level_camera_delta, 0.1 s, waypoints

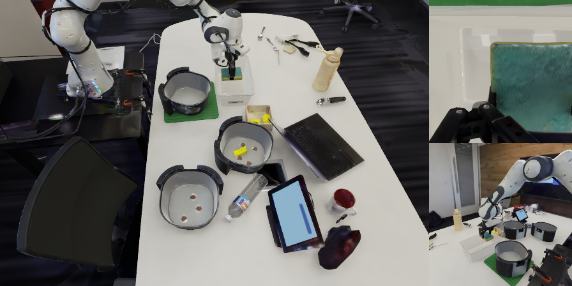R 86 975 1091, 1 100 0, -6 0 100, 71. Camera 1120, 0 83 55, 100 0 0

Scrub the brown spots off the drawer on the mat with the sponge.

R513565503500502501460
